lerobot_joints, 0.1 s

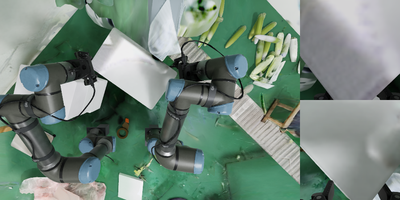R joints -98 -105 -42 -132 122 -112, 499 -314 816, -3 57 -82, 98 17 8, 67. L joints -90 -95 -55 -107 74 76, 533 43 819, 21 -30 -93, -96 -23 -14, 64. Camera 452 -213 1565, -10 0 -99, 1 -100 0
{"right_j1.pos": -98.5, "right_j2.pos": -104.7, "right_j3.pos": -41.7, "right_j4.pos": -131.7, "right_j5.pos": 122.0, "right_j6.pos": -112.2, "right_grip.pos": 76, "left_j1.pos": -89.8, "left_j2.pos": -95.0, "left_j3.pos": -54.9, "left_j4.pos": -106.8, "left_j5.pos": 74.1, "left_j6.pos": 76.1, "left_grip.pos": 73}

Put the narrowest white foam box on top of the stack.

{"right_j1.pos": -96.9, "right_j2.pos": -104.9, "right_j3.pos": -41.2, "right_j4.pos": -130.8, "right_j5.pos": 122.6, "right_j6.pos": -110.5, "right_grip.pos": 65, "left_j1.pos": -88.5, "left_j2.pos": -95.5, "left_j3.pos": -53.8, "left_j4.pos": -107.6, "left_j5.pos": 73.3, "left_j6.pos": 77.4, "left_grip.pos": 63}
